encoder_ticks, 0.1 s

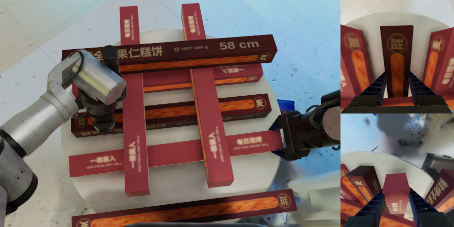R joints -29 -62 28 -86 -78 69 6, 379 -317 68, 13 21 -97, -98 -12 -16, 56. L joints -65 30 -56 -56 61 81 -45, 449 162 43, -1 12 -99, 99 11 0, 53. Camera 146 -4 901, 36 -2 -93, -1 -100 2
1715,1344,2364,1073,1161,2832,2116,56,1308,2392,1410,1412,2741,2973,1540,53

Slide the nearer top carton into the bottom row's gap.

1671,1377,2385,1151,1154,2868,2093,50,1308,2392,1410,1412,2741,2973,1539,47
